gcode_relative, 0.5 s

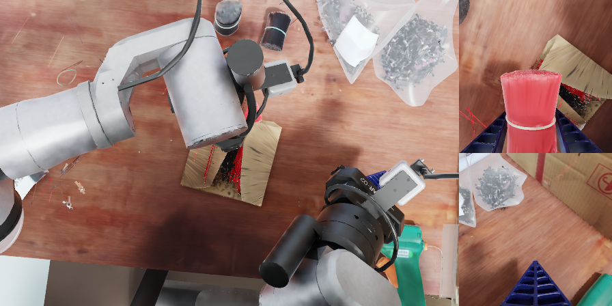R 308 -199 92, 60 -47 -64, -62 -79 0, 0. L 373 53 79, 8 -16 -98, -90 -44 0, 53. Camera 237 55 867, 10 -2 -99, 11 -99 3

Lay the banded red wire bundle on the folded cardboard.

T2 G91 G1 X-47.8 Y-20.0 Z-31.6 A0.1 B-0.3 C-32.7 S13.3
